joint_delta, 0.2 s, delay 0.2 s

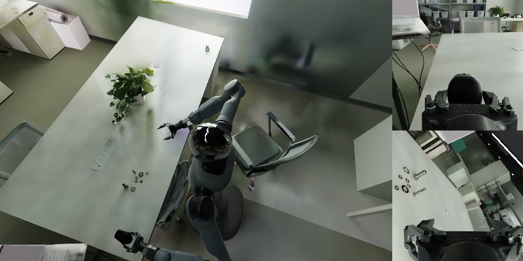R joints -150 5 77 117 -5 21 24, 430 -229 224, 75 64 -18, 42 -25 87, 102. L joints 106 -51 -52 -103 -42 -3 12, 404 455 70, 93 -7 -35, -9 -100 -2, 66. Camera -28 362 1448, 15 -49 -86, -96 -29 0

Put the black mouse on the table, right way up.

R467454447420433524713501 L456502519598489458543459
